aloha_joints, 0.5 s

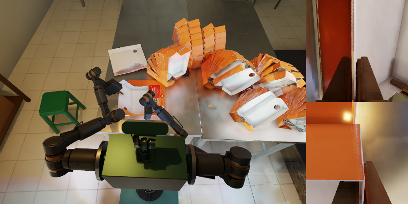R joints 148 -132 58 51 9 -108 -41, 411 38 50, -1 14 -99, -100 -9 0, 2. L joints -147 -122 58 -82 7 120 -1, 547 230 113, 6 -61 -79, 7 -79 61, 2. Camera -153 -34 1195, 51 2 -86, 4 -100 0
[-2.559, -2.122, 1.019, -1.424, 0.126, 2.087, -0.022, 0.02, 2.577, -2.310, 1.017, 0.896, 0.165, -1.884, -0.712, 0.02]

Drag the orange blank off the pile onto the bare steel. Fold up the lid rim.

[-2.581, -2.132, 1.004, -1.432, 0.072, 2.103, -0.057, 0.00, 2.577, -2.310, 1.017, 0.896, 0.165, -1.884, -0.713, 0.00]
